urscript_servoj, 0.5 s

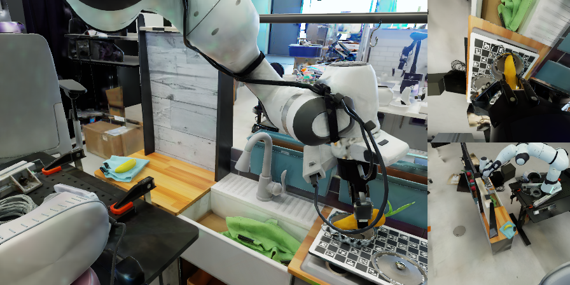R joints -28 73 -14 -63 13 148 28, 625 -499 89, 12 -21 -97, 93 36 4, 26. Camera 18 -554 497, 73 56 -40, 61 -80 0
servoj([-0.4855, 1.2660, -0.2526, -1.1037, 0.2320, 2.5889, 0.4915])
rq_move(176)

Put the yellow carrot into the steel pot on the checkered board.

servoj([-0.5021, 1.2748, -0.2383, -1.0858, 0.2206, 2.5806, 0.4709])
rq_move(254)
